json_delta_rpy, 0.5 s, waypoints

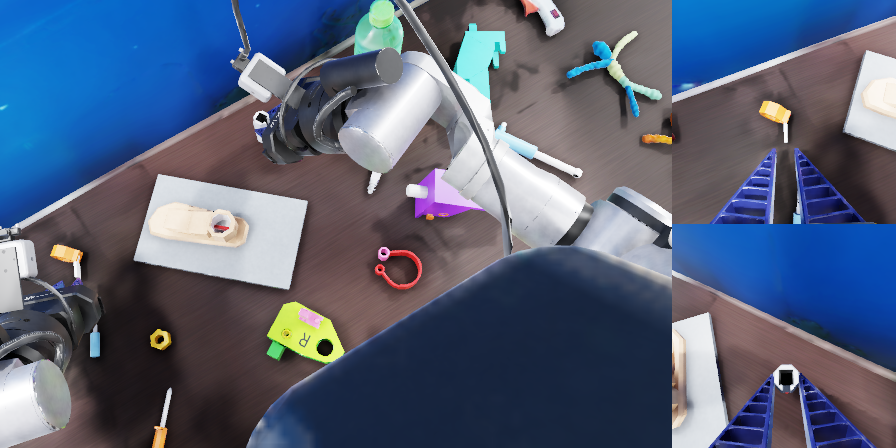R 524 -116 62, 60 36 -71, 51 -86 -1, 25. L 464 215 49, 61 -22 -76, -34 -94 0, 21. Camera 136 6 878, 25 -15 -96, -52 -85 0

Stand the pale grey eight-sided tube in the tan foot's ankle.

{"right": {"position": {"x": -75.9, "y": 100.8, "z": 48.5}, "rotation": {"roll": 0.0, "pitch": -0.4, "yaw": 14.8}, "grip": 0.00}, "left": {"position": {"x": -0.1, "y": -0.1, "z": -0.2}, "rotation": {"roll": 0.0, "pitch": -0.1, "yaw": 0.1}}}
